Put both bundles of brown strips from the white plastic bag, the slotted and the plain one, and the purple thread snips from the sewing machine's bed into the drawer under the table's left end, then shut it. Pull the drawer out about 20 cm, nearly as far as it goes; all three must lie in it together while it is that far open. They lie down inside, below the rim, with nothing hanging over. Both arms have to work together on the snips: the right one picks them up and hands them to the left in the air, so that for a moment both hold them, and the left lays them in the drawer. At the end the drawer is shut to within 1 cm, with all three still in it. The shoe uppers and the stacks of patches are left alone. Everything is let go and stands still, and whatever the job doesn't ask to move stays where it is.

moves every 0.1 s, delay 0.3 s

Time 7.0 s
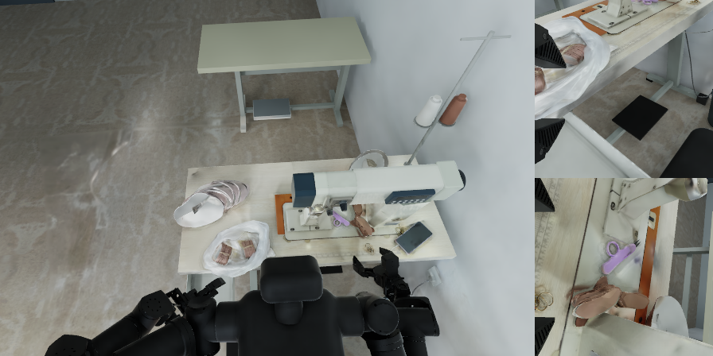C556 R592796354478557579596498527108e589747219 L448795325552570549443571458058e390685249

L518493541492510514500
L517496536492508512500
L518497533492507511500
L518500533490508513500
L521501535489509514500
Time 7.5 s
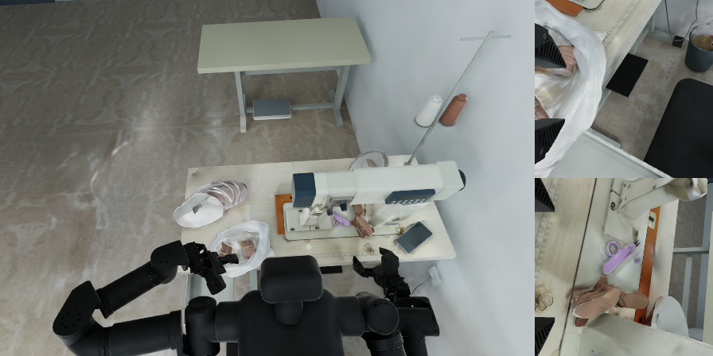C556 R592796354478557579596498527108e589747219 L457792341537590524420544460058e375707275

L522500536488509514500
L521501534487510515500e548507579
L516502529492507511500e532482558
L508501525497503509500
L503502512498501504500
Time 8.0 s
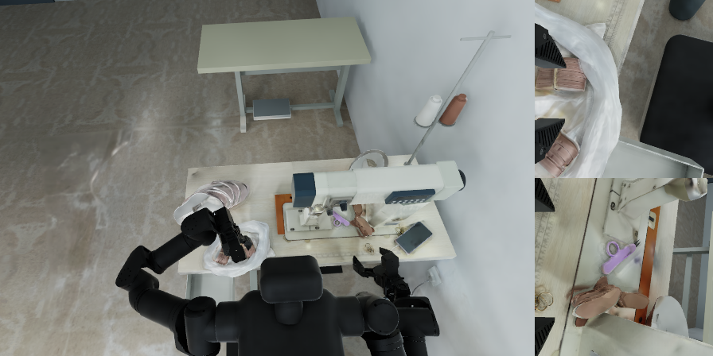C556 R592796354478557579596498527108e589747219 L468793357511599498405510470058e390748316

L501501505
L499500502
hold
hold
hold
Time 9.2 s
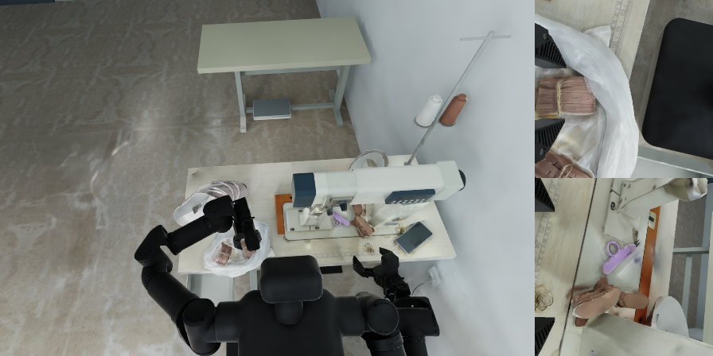C556 R592796354478557579596498527108e589747219 L474803365503600493403501474058e400744331

L500503499500500500460e498489503
L500501500500500500460e498488503
L498501500500500501460
L500501500500500500460
L500501500500499500460
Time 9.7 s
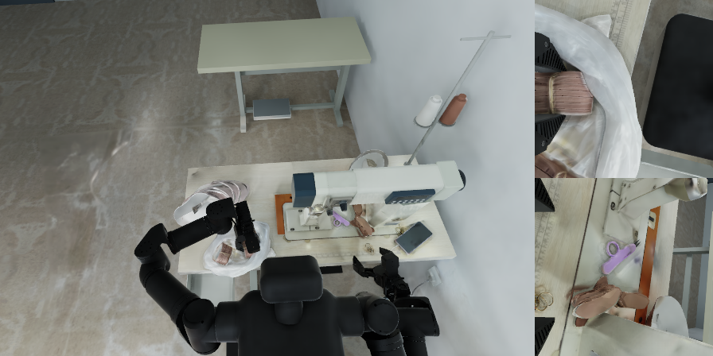C556 R592796354478557579596498527108e589747219 L473809365502600493404500474045e400742332

hold
hold
hold
L500495500
L500490500
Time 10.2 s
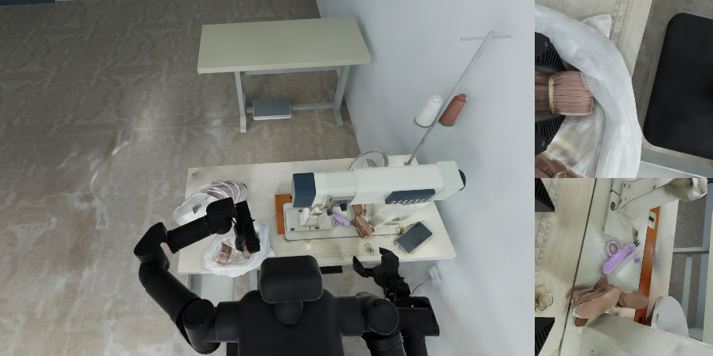C556 R592796354478557579596498527108e589747219 L473809365502600493404500473045e400741332

L500476500
L500464501e496473505
L501467503e496470505
L499475504
L500488501
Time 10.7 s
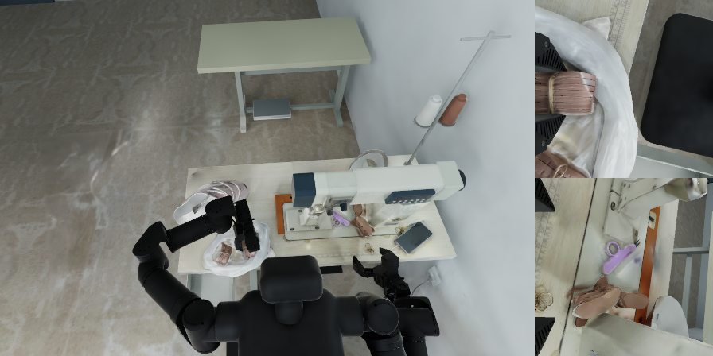C556 R592796354478557579596498527108e589747219 L473805364501600491404499473045e399739332

L500495501
L500498501
L500498501
L500498501
hold
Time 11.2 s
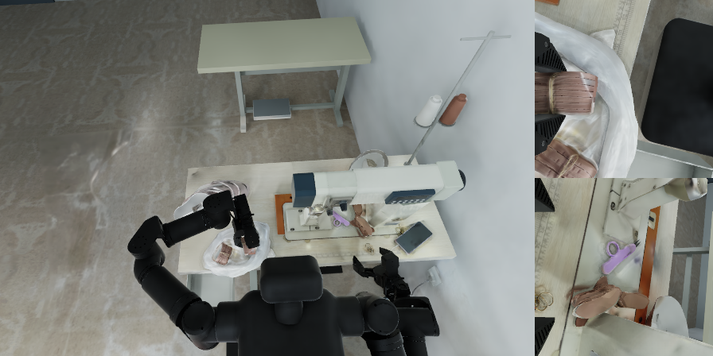C556 R592796354478557579596498527108e589747219 L473796365502600493404500473045e398731334

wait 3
L491500494500501500490
L483500488500502500490
L467500475500504500490
L456500466500505500490e466484458
L452501458500505500490e465482448
L453500455500505500490
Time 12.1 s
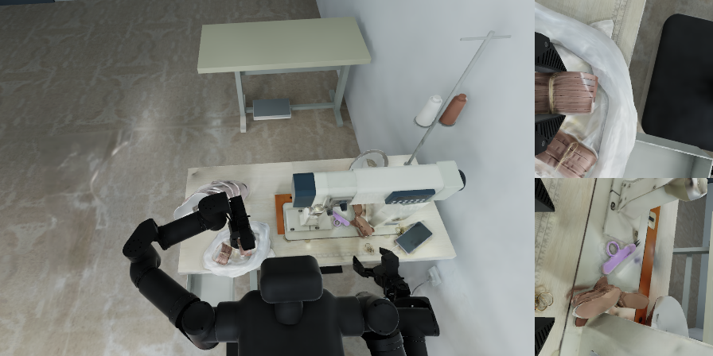C556 R592796354478557579596498527108e589747219 L467795362501600493403499475045e394730329

L463501447499506500490
L472501442500505500490
L484505436500506499490
L492508434499506499490
L497524440499506500490
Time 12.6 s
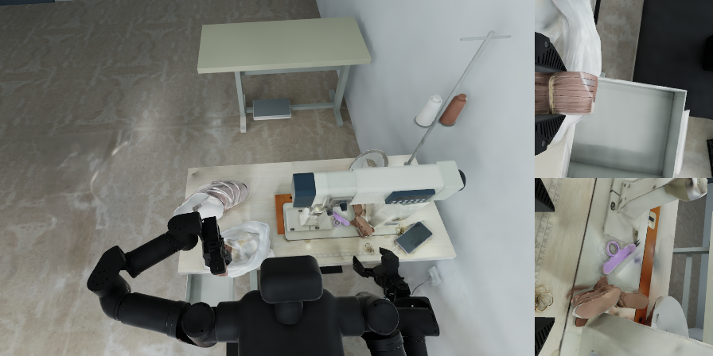C556 R592796354478557579596498527108e589747219 L445795340501600493401499483045e378725303

L498539447499506500490
L500553458497506499490
L502560469497505499490
L501560480497502499490
L501558486497500500490
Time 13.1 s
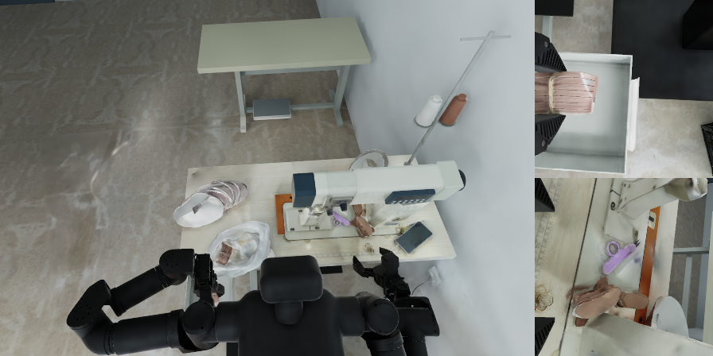C556 R592796354478557579596498527108e589747219 L439807314500600495400499493045e374724281

L499543492
L500529492
L500518496
L500514497
L500508498499500499514
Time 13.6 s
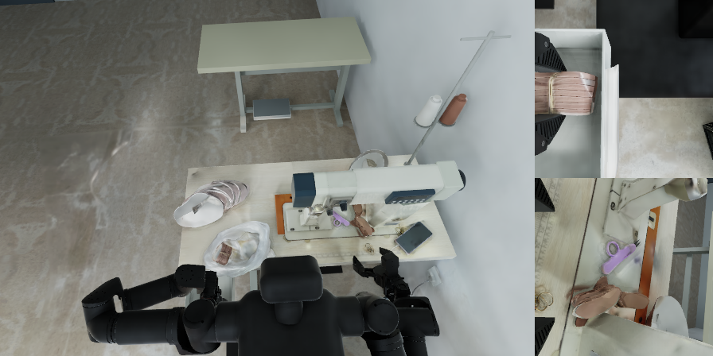C556 R592796354478557579596498527108e589747219 L439831309500600494400499497045e375729286

L500503498499500500510
L500501498499500500508
hold
hold
hold
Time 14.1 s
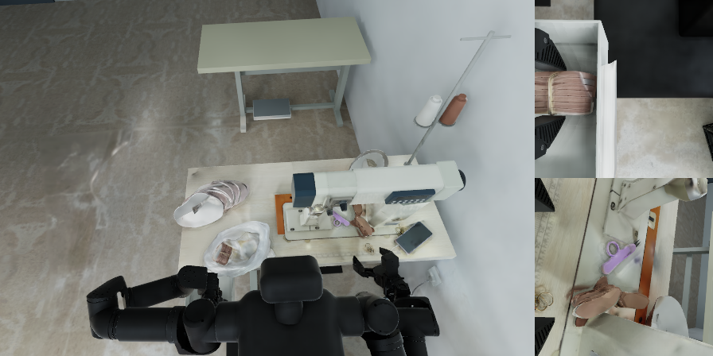C556 R592796354478557579596498527108e589747219 L439837308500600493400500496052e375731288

R499501503499498498460 L500489499
R498501506499497497460 L500477499
R496500514499493494460e540495518 L501455505502503500508
R494502519497490491460e552495528 L501439509502506500508
R492505523495487488462 L503433522504510499507
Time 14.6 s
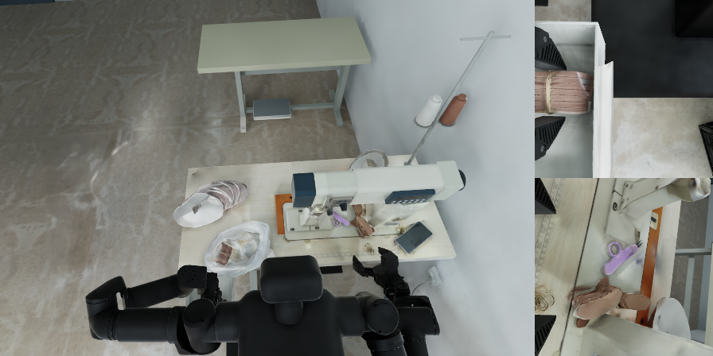C556 R592797355478559578596498529097e592747220 L439834307500600491400500496053e375730287

R492503528496486486473 L503435533505511499500
R491501531497485486484 L503445547506512500500
R490502531497485486494 L504454558506512500500
R491502531496485487500 L506471567505511500500
R490502530496485487500e538483568 L507484573504511500500
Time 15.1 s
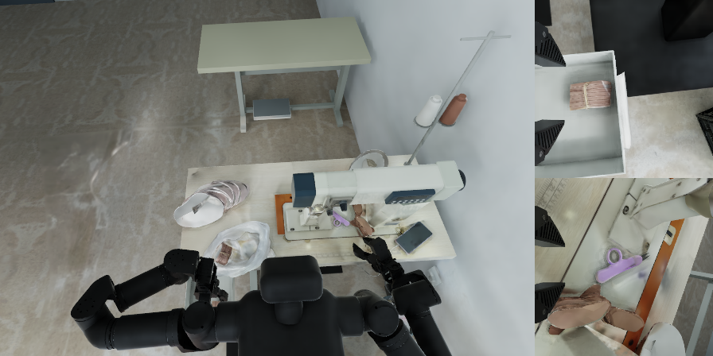C556 R589799365476569569587484547040e615747237 L440805314500600492401501510061e375724286

R492501526497487488500e529479560 L508493570503510500500
R494502521497489490500 L507497569503509500500e524490556
R496502515498493493500 L505499551502506500500e520488540
R497501511499496495500 L501499536501503501500
R499501505499498498500 L500500517
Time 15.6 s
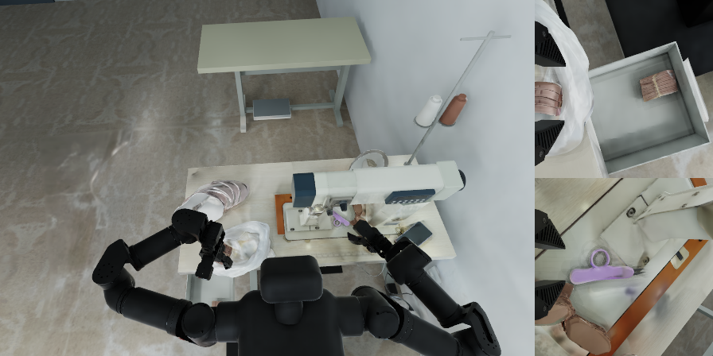C556 R586801379476579557568471568036e634742265 L446794346500600498405501531061e382724312

L500500506
hold
hold
hold
R498503508502500499500 L500508499501498500500
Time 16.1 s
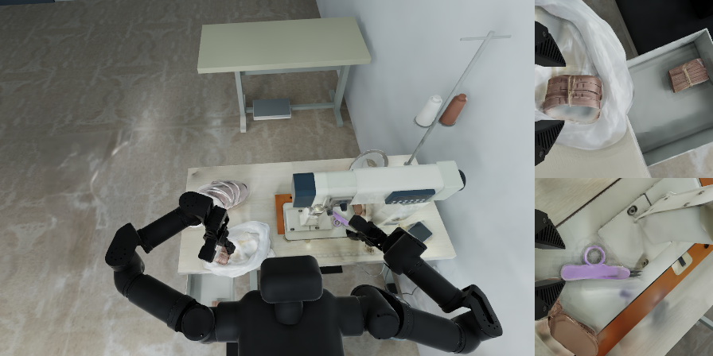C556 R585801382478581554562469572036e638738275 L447794358500600499406500535061e387722323

R496507515503500498500 L500516497501497500500
R493512519503500497500 L500526495499497500500
R492514520503500497500 L501532496
R493512514 L500526497
R495509507 L500518497
R496507504 L500512500
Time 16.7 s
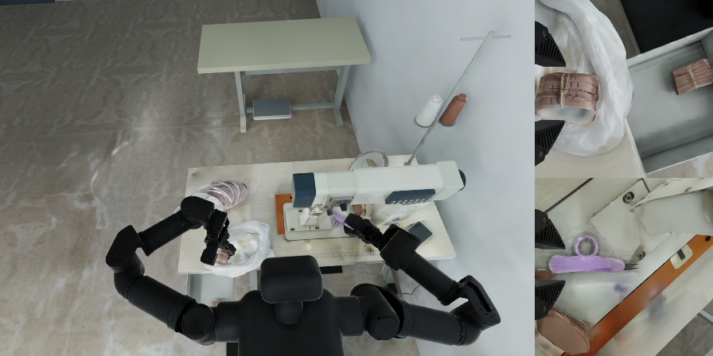C556 R584804389481579558562464570036e639737281 L447801358500600500405500532061e387724322

R497507503 L501510500
R498504502500500500464 L501506500500499500460
R499501500500500500464 L500502499500499500460
R500499500500500500473 L500500499500499500460
R500500500500500500477 L500500499500500500460
